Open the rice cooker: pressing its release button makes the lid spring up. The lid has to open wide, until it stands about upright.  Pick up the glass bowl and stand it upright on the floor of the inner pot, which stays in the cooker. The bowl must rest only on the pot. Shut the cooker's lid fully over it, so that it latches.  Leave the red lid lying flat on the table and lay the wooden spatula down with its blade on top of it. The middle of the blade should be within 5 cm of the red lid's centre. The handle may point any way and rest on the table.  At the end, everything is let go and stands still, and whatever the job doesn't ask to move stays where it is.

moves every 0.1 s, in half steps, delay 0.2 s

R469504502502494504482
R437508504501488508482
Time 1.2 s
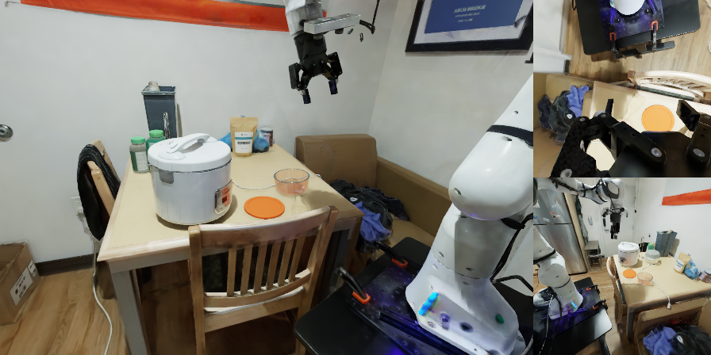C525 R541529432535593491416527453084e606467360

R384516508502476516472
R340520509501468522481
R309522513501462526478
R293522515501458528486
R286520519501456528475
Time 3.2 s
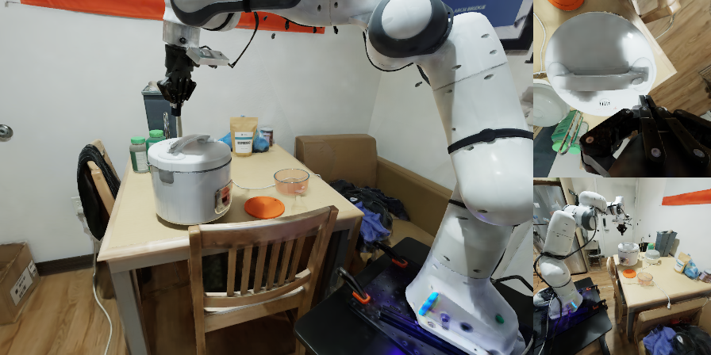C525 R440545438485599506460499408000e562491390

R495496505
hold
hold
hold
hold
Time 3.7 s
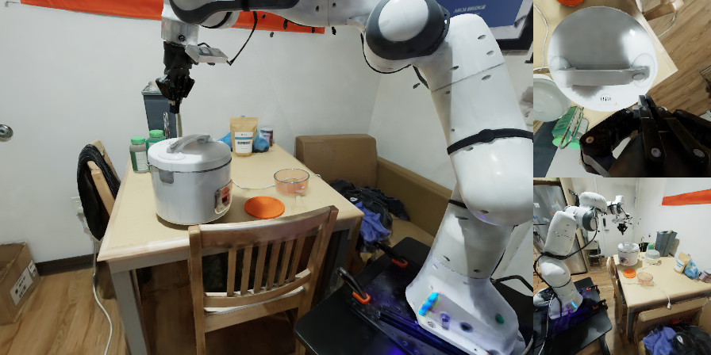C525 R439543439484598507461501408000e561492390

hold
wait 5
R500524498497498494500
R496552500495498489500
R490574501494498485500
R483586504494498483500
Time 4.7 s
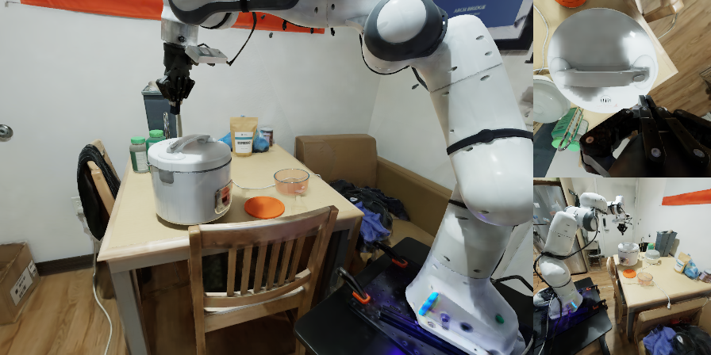C525 R440545438486599507462501408000e560493391

R483566506495498489500
R483558508497500494500
R489548509
R495540509
R495536507
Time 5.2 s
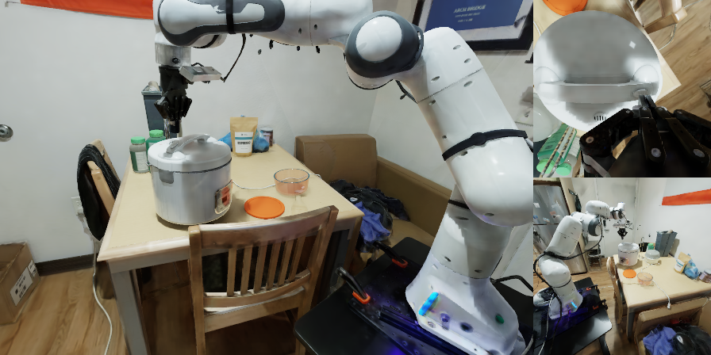C525 R439558438495600503463500407000e554500393

R495532507
R495530507
R495528507
R497526508
R497526508
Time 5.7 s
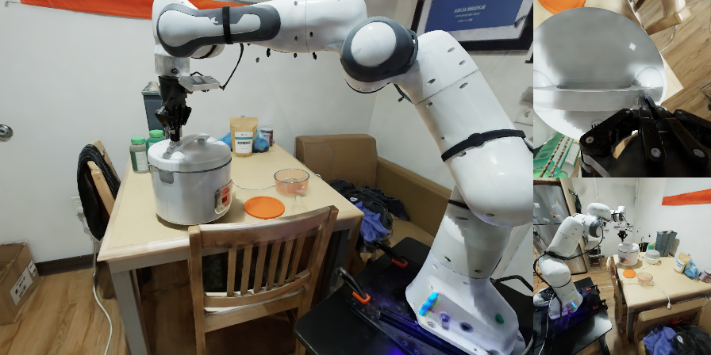C525 R438564438496600502463500407000e553502394

R499526508
R499522508
R501518508
R501516508
R501516508
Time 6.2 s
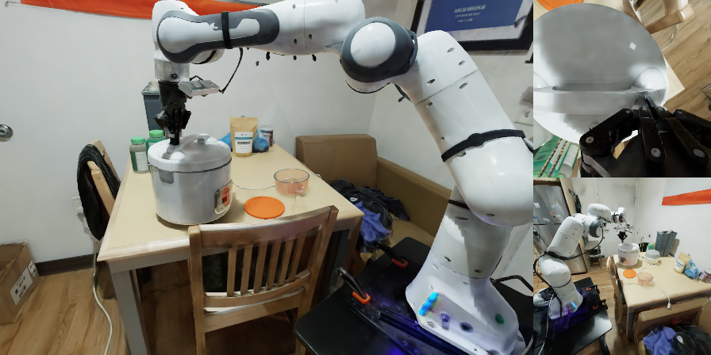C525 R438566438496600502463500407000e553502394

R501516508
R501516508
R503516506
R507516505
R507516505
R507516505
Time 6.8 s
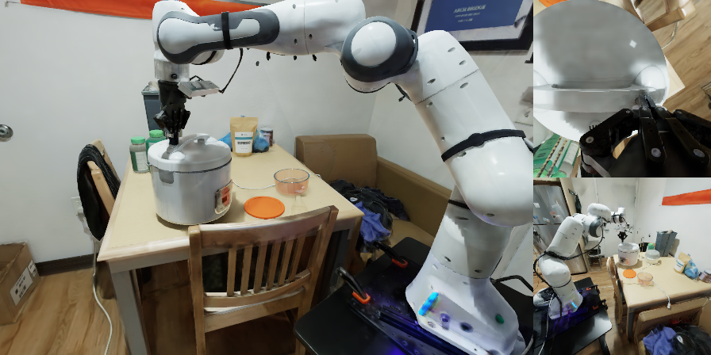C525 R437566438494600503463500407000e553502394

R507516505
R507516505
R507516505
R507516505
R508494503
R506470501
R512452487
R515436474
R532430433502502500500
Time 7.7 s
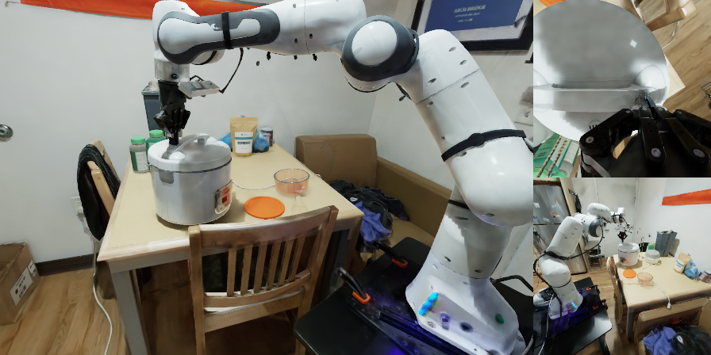C525 R437566438494600503463501407000e554501393

R547430397500502502500
R575434364500502502514
R599438347500504504506
R644452378498506502509
R683470415498508500500
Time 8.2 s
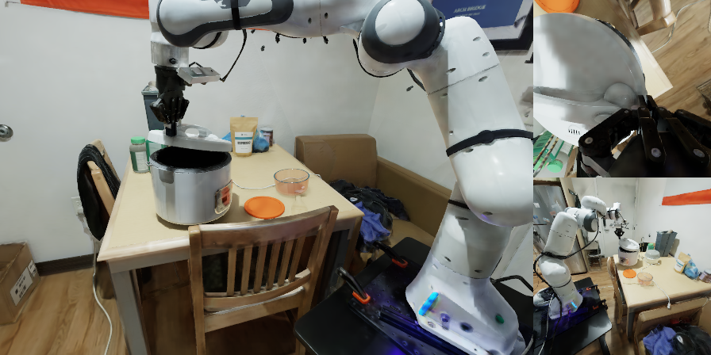C525 R440556426492600504466501406007e561492388

R715490470498510498509
R731504508498508496500
R730514534497506496509
R722520547496504498506
R704524565496502500510
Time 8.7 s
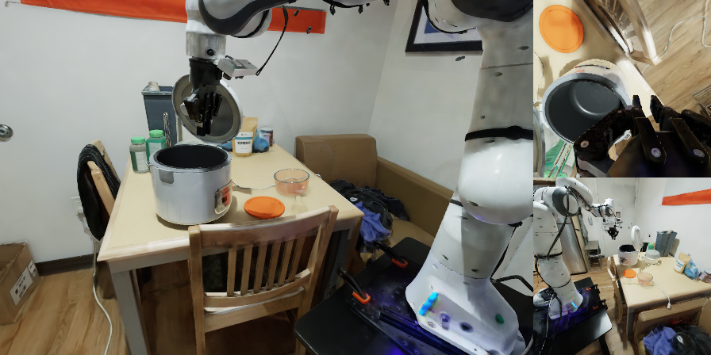C525 R468552417495600504464502407017e584473375

R686528577498502502506
R662534596498500504509
R642538608496500503505
R622542622496500503508
R607544630496500503505
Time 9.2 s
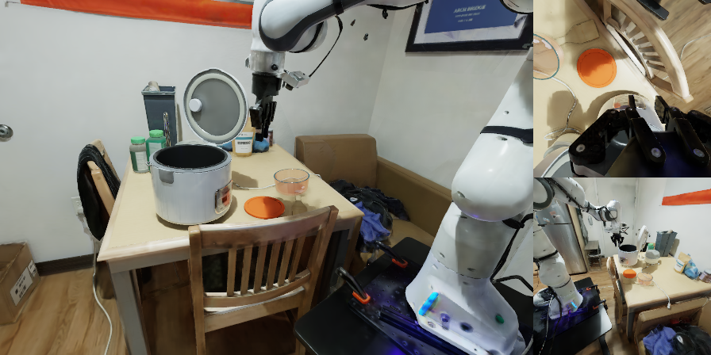C525 R505558435500600504463503407032e600468365

R596544637496500503511
R591546644496498502507
R583558649496498500509
R576564656
R541592644497498494508
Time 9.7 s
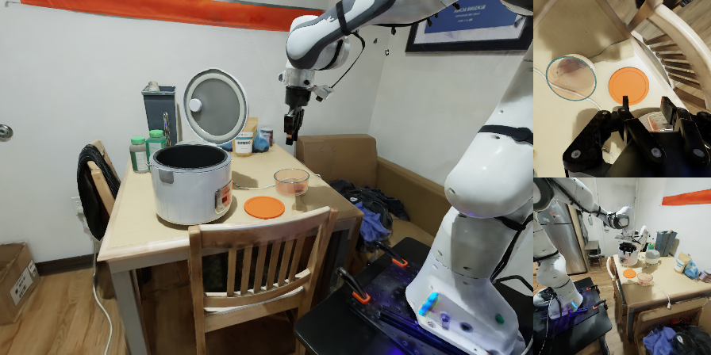C525 R529568461500600501462501408046e602468371

R512618630495498489505
R468638597493498487505
R437648573494498485500
R431624552495498489500
R435596540497502492500
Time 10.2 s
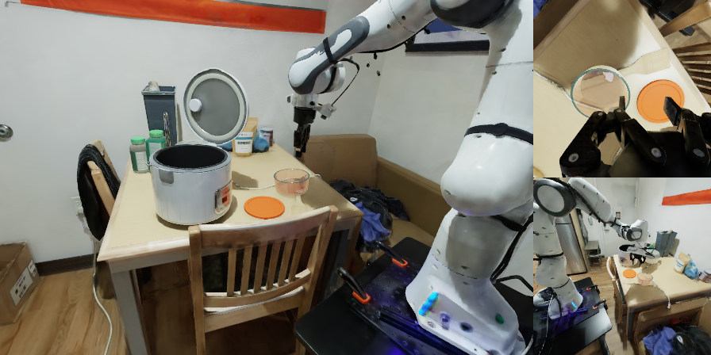C525 R539588482505600499463501407055e594474389

R450550532501504494500
R465516526502506496500
R475494521502506498500
R482486516502506500500
R484486512502506500500
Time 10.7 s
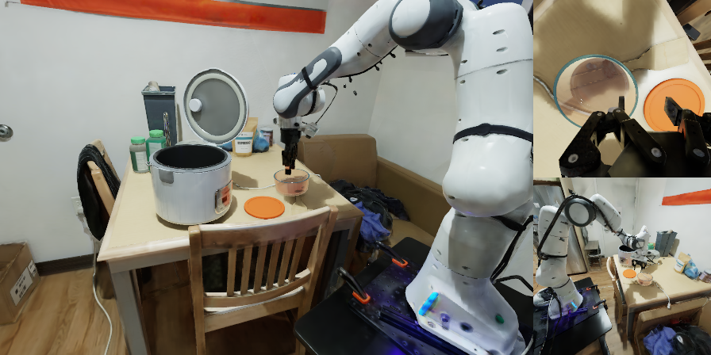C525 R532605486510599496465500406056e585483402

R487488508502506500500
R489492505
R494496501
hold
hold
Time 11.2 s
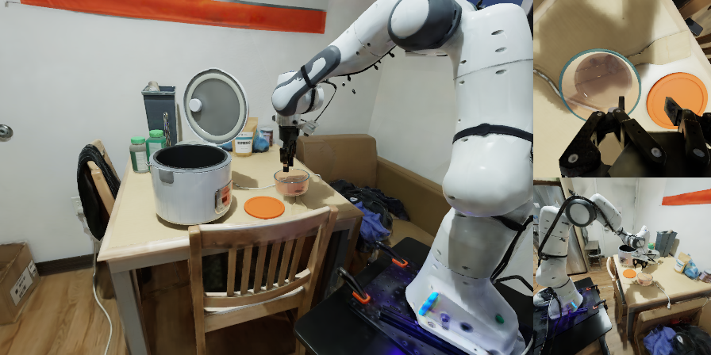C525 R530603488510600498463501407056e585484402

hold
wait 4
R502528498
R502554496
R502558496
R500566500
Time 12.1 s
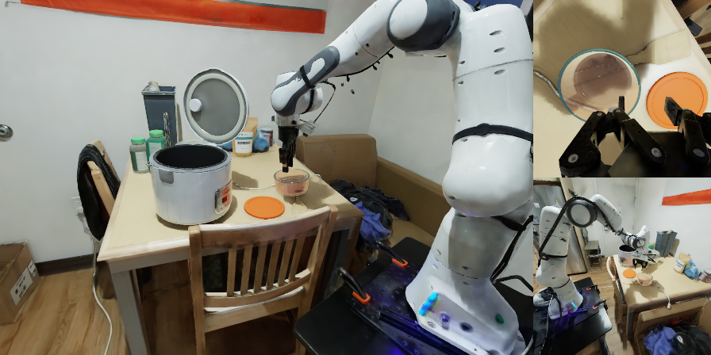C525 R530604488510599497463501407056e584484403

R500560500
R500552502
R500544502
R502536502
R502530502
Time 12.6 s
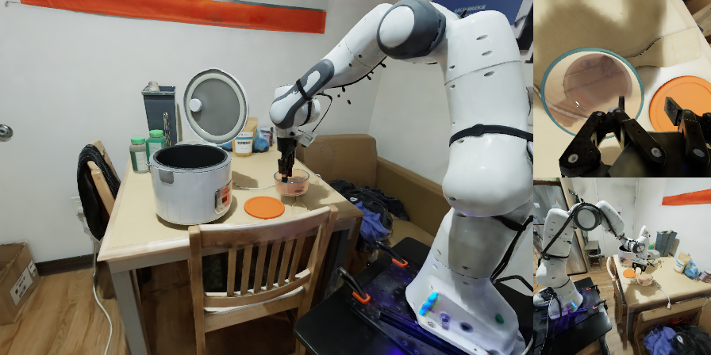C525 R530614487511599495463500407056e582488406

R502526502
R502524502
R502524502
R504524500
R504518500
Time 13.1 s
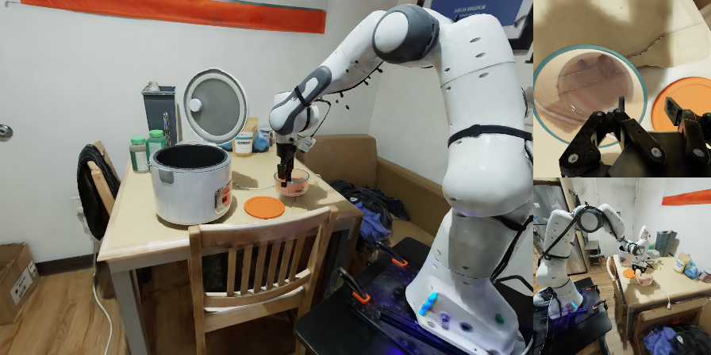C525 R530619487511599495463500407056e581490408

R504512500
R504506502
R504504502
R504502500
R506500499
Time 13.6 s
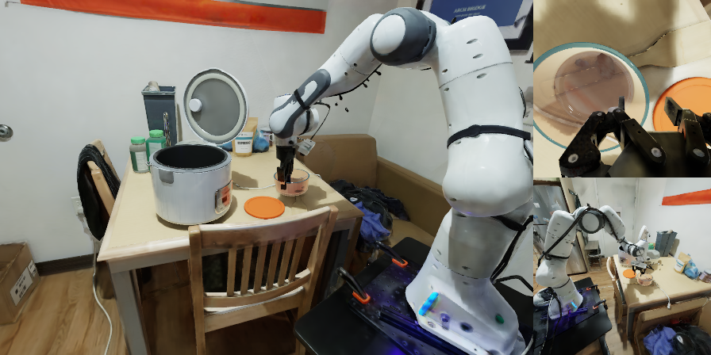C525 R529622487511599496463500407056e580491409

R506498499
R504496498
R502494498
R502492498
R502494498
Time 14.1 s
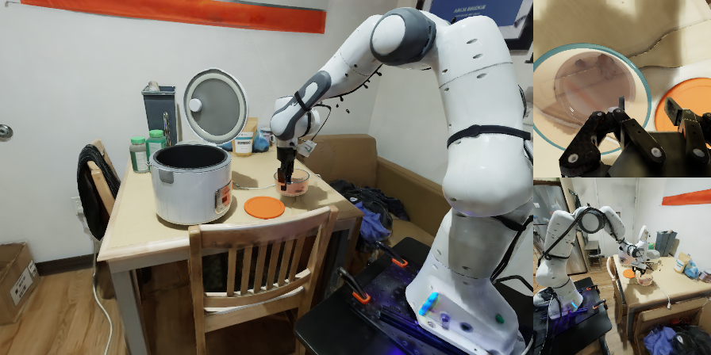C525 R530623488510599497463501407056e581491409

R502494498
hold
hold
hold
hold
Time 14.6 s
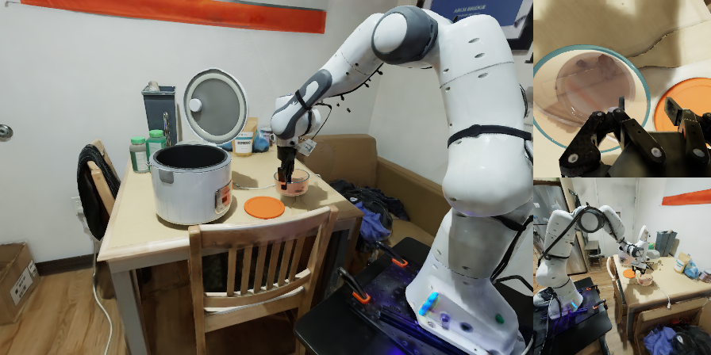C525 R530622487510599497463501407056e581490409

hold
R500502498498500500460
R500502498498500500460
R502500498498500500460
R502500498498500500460
R502500496498500500465
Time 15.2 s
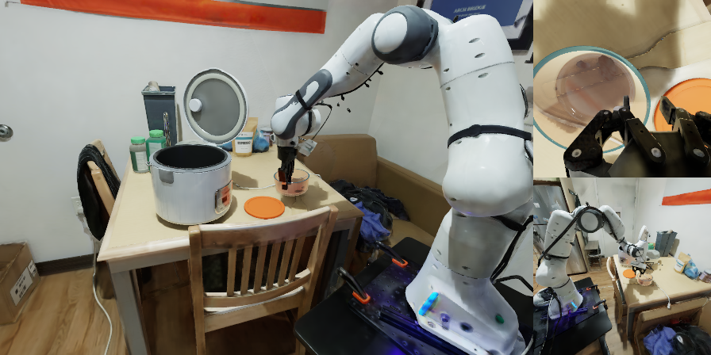C525 R530622487510599497463501407039e581490408

R502500496498500500474
R502500496498500500483
R502500496500500500492
R500472498498500500492
R496446500498500500492
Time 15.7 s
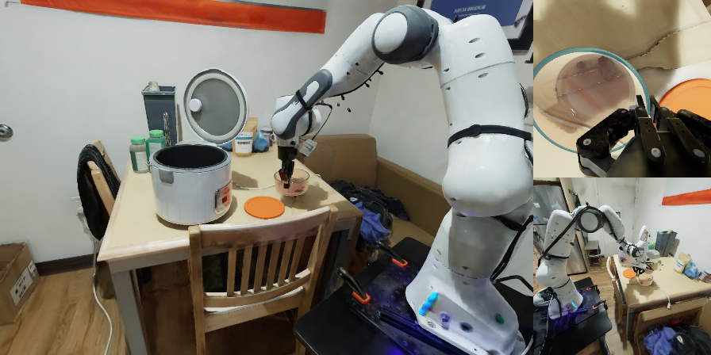C525 R531622487510599497463501407009e581490408

R496400498
R496364498
R488338480498498502495
R477320473502498504495
R457324438503498510495
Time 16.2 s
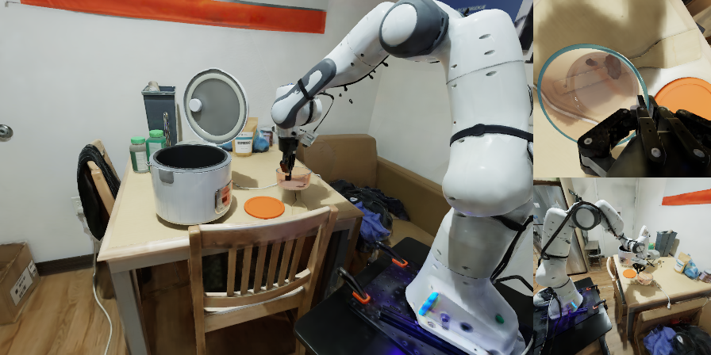C525 R531610487512599496462501407005e584486404

R443336408503500512495
R431360375502502516495
R425378352502502516495
R425390340502502518495
R425392338504502519495
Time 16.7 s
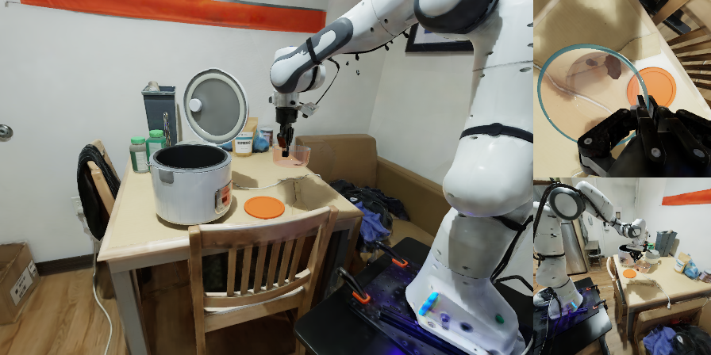C525 R523583475508600497464500407005e590476390

R422392344504504519495
R416392349504504519495
R397400369502504518495
R376408388502504518495
R352426424500502518495
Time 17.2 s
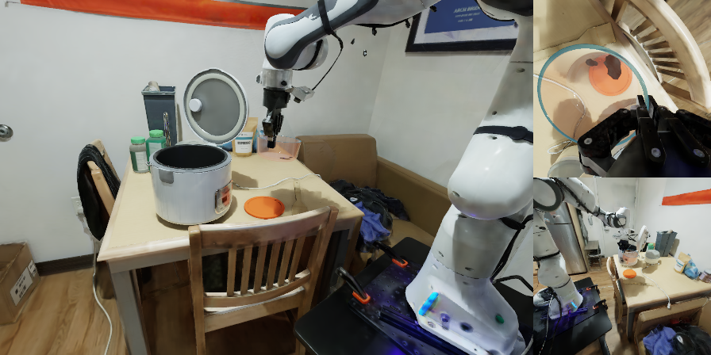C525 R508566446499600499464499407005e596469373

R330440455498502518495
R312454489496502516495
R295468514494502513495
R290482539493502509495
R288492557495502507495
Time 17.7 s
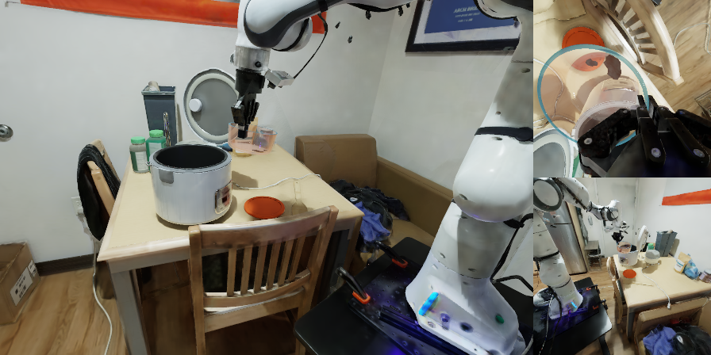C525 R485556431491600501464498407005e593470371

R298500572496502503495
R307502579
R338502573
R361496566
R399484550
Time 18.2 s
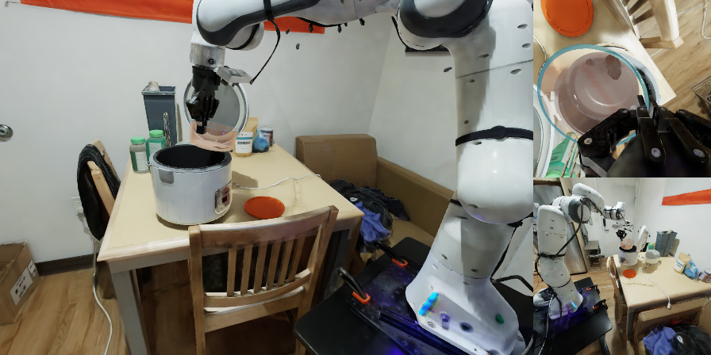C525 R456557438490599498464495407005e572483387

R434480532
R455480519
R468480512
R475482509
R477484509
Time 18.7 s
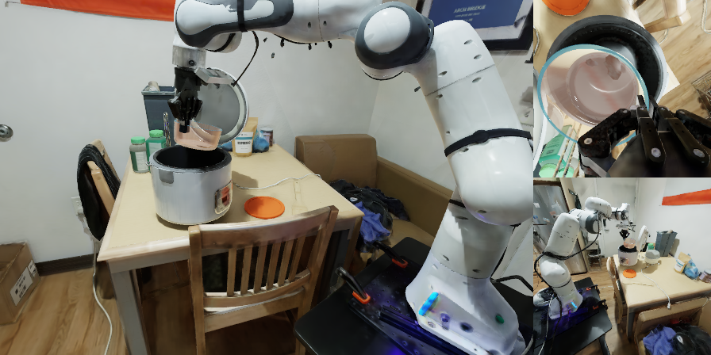C525 R444558444489599497464493407005e559496395

R479486510
R483484510
R489484509
R495486507
R500490504
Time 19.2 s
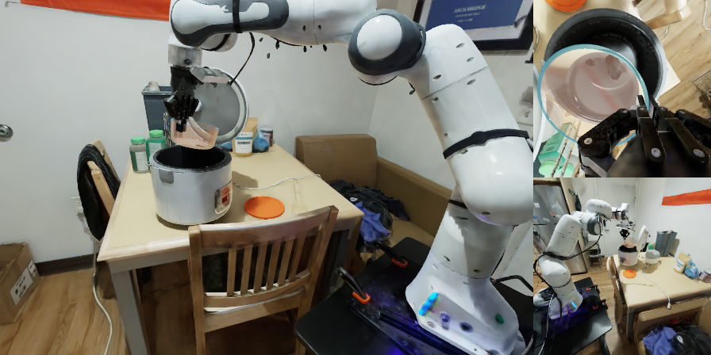C525 R441558444489599498463494407005e557498395

R502496502
hold
R502502498
R502502498
hold
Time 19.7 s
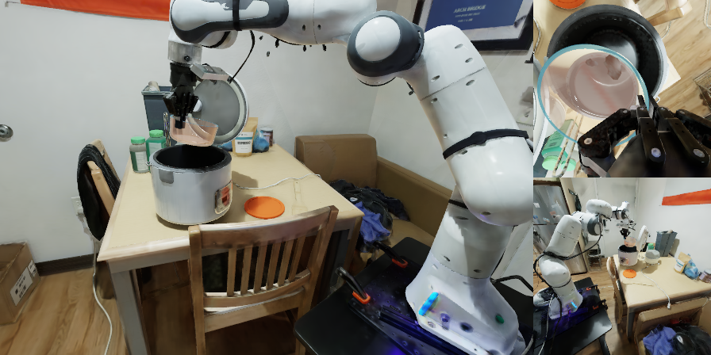C525 R440556445488599498463494407005e556499395

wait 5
R502532498499500494495
R502562498495500491495
R498582500495500489495
R496596502495500489495
R494600503497500490495
R492598503499500492495
R489594505
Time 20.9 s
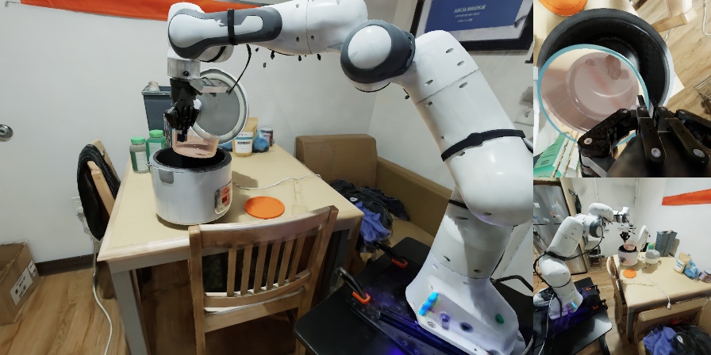C525 R442568444494600495463493407005e554503397

R487594505500502498495
R489588505
R491566505
R493556505
R493546505
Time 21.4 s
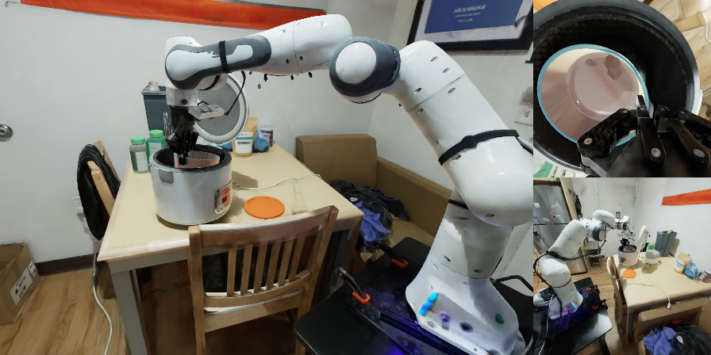C525 R441586444499600493463493407005e551509398

R496540503
R496536503
R496532503
R496526503
R496524503
